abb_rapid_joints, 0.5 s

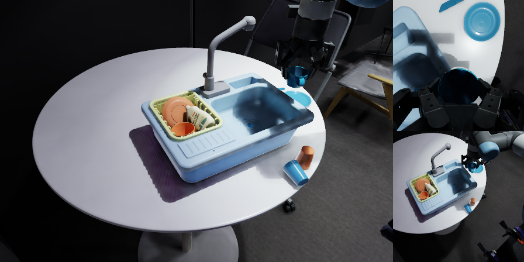R joints -204 -63 86 -113 -90 16, 654 -148 159, 0 0 -100, -65 -76 0, 53. Camera 314 459 507, 60 -46 -65, -61 -79 1
MoveAbsJ [-204.2,-62.6,85.6,-113.1,-90.1,16.5], vmax, fine, tool0;
g_MoveTo 52.9;

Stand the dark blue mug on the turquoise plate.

MoveAbsJ [-211.0,-47.9,75.1,-117.3,-90.1,1.8], vmax, fine, tool0;
g_MoveTo 13.5;
